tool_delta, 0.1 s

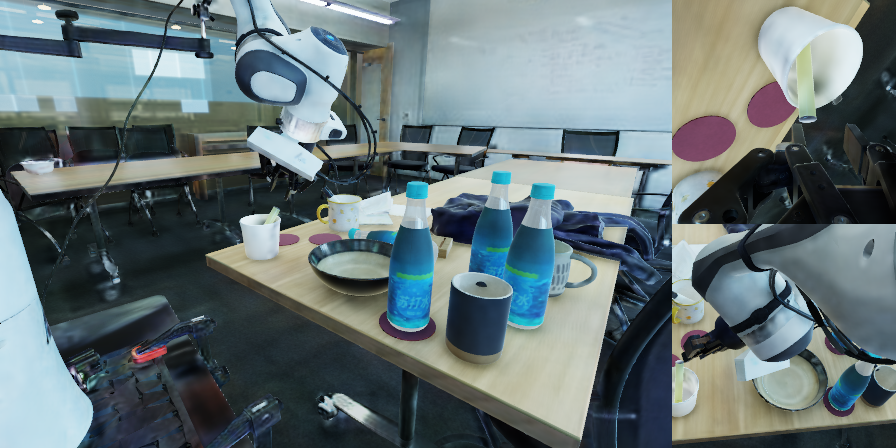R -127 165 777, -34 81 47, -88 -46 15, 37. Camera 325, 0 30 95, 100 0 0

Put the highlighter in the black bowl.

R499496506502498499499
